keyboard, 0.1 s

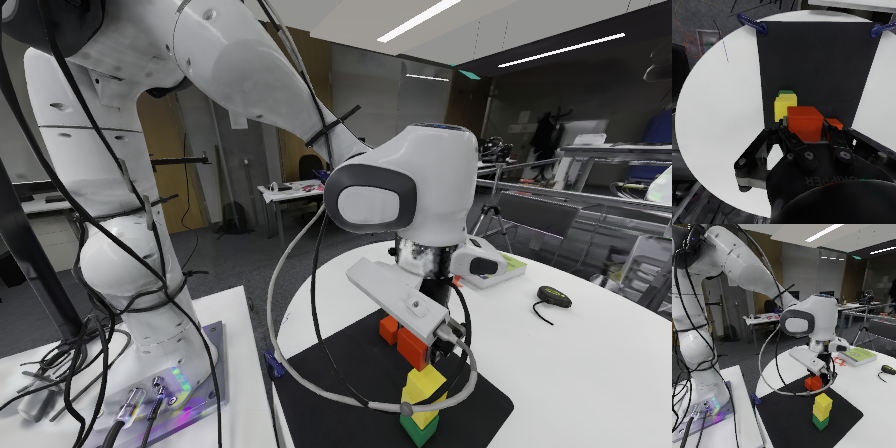R 130 332 265, 3 100 1, -54 1 84, 51. Camera 540, -1 37 93, 100 3 0

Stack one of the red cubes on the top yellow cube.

> d2 f2 s1 x40
